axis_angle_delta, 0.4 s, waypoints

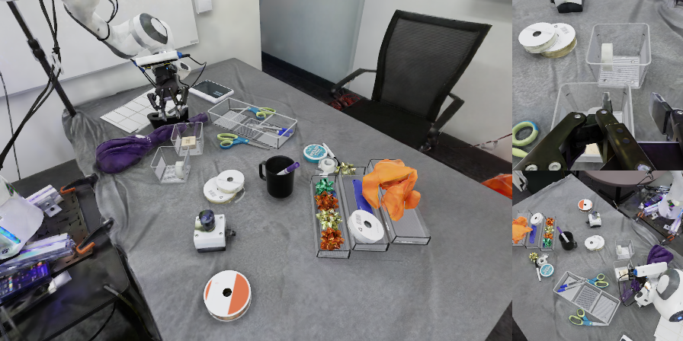R 496 127 132, -35 -75 -57, -86 49 -12, 42. Camera 269 -715 621, 40 62 -68, 81 -58 -5

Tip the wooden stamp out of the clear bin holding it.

position: -0.3 0.7 -0.9; rotation: -0.20 -0.13 -0.97 2.3; gripper: 4.2
